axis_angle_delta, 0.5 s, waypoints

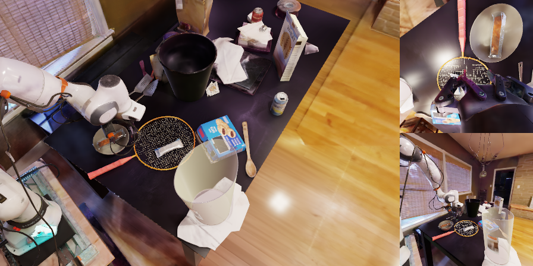R 479 27 119, 2 -1 -100, 26 97 -1, 65. Camera 236 -654 1174, 37 38 -85, 72 -69 0

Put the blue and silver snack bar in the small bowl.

position: 9.4 -11.5 -1.0; rotation: 0.16 0.43 -0.89 2.6; gripper: 6.5
